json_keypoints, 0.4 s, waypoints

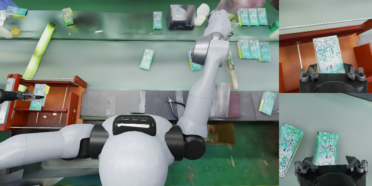R 557 -428 71, -16 0 -99, -29 96 4, 89. L 229 603 165, 21 -27 -94, -21 -95 23, 71. Camera 59 -9 934, 25 0 -97, 1 -100 0
{"right": {"points": [576.4, -427.4, 189.2, 572.4, -480.1, 68.4, 540.8, -375.5, 73.3]}, "left": {"points": [204.2, 635.7, 277.4, 219.9, 559.9, 175.0, 238.6, 646.4, 154.2]}}

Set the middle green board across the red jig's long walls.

{"right": {"points": [576.7, -430.2, 179.8, 572.4, -482.8, 58.9, 541.4, -377.6, 64.0]}, "left": {"points": [212.0, 635.2, 271.9, 229.9, 567.3, 167.7, 245.3, 638.1, 150.7]}}
